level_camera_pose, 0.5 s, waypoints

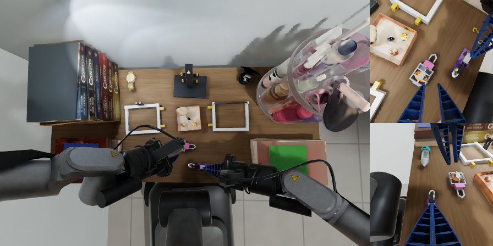R 48 651 -119, -85 53 5, 6 0 100, 0. L -69 628 -62, 50 86 12, 49 -17 -85, 21. Camera 700, -5 100 7, 100 5 0
R512663220415553505506500600000 L483657235550586512549483415021

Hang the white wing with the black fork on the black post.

L472656254516599506594486469030
